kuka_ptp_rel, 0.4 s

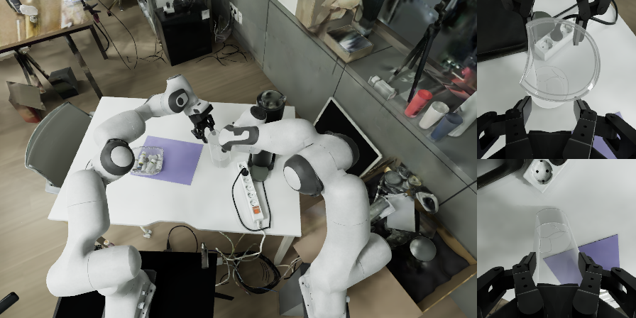R joints 27 32 8 -109 30 159 83, 600 -9 183, 17 38 -91, -82 57 8, 55. L joints 16 69 -51 -61 18 103 52, 660 80 180, -35 -40 -85, -83 54 8, 55. Camera -184 -35 1302, 53 -2 -84, -3 -100 0

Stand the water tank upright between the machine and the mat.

R: PTP_REL {A1 -0.05, A2 1.23, A3 0.15, A4 0.43, A5 -0.06, A6 0.58, A7 -0.39}
R: GRIP(55.0)
L: PTP_REL {A1 -0.06, A2 0.82, A3 0.44, A4 -0.09, A5 -0.10, A6 0.86, A7 0.30}
